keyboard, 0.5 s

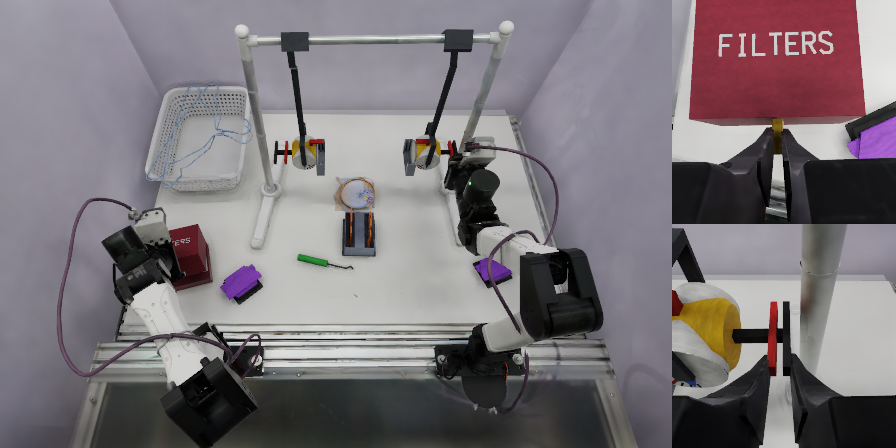R 298 766 623, 0 6 100, 100 -2 0, 17. L -378 838 365, -18 75 64, 96 1 26, 8. Camera 956, 0 87 50, 100 0 0

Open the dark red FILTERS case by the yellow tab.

R> x17 L> a17 r33 w59 k4 l1 x2
